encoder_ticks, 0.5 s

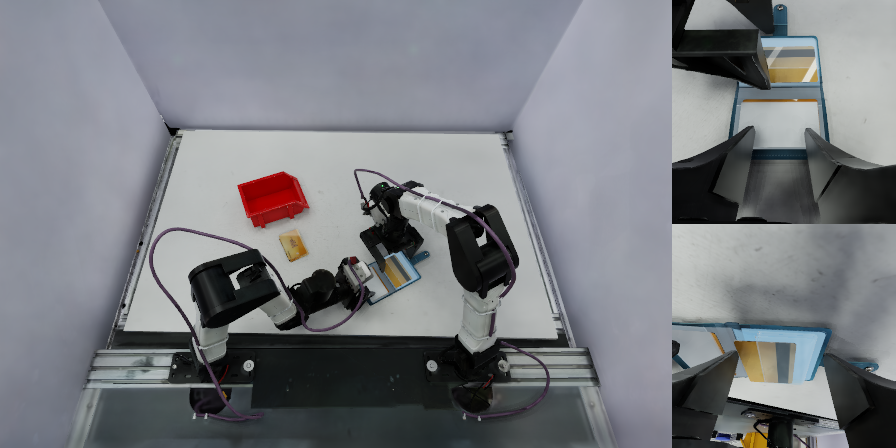R joints 27 113 77 -56 -2 -1, 276 -153 18, -4 2 -100, 48 -88 -4, 87. L joints -62 110 28 64 0 0, 203 -72 23, 46 -84 -30, -88 -48 0, 50. Camera -164 9 946, 51 0 -86, 0 -100 0
2360,3329,2922,1409,2026,2036,87,1340,3296,2370,2773,2043,2044,50

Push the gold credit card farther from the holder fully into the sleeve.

2325,3336,2920,1416,1972,1999,68,1339,3302,2370,2751,2043,2043,50
